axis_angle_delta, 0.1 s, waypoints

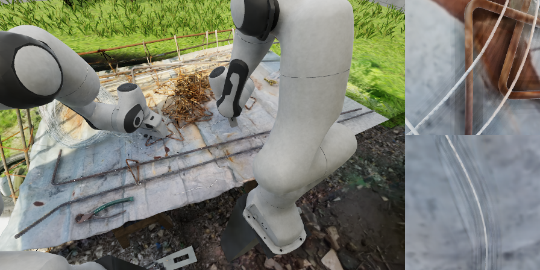R 432 -408 32, -8 -34 -94, 95 -30 3, 15. L 483 9 19, -1 -6 -100, -67 -74 4, 25. Camera -123 0 708, 58 -25 -77, -39 -92 1

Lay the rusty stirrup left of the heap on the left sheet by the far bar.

right position: 0.8 -0.6 -1.4; rotation: -0.38 -0.90 -0.22 1.5; gripper: 1.8
left position: 0.8 -0.6 -1.2; rotation: -0.17 -0.98 -0.02 1.0
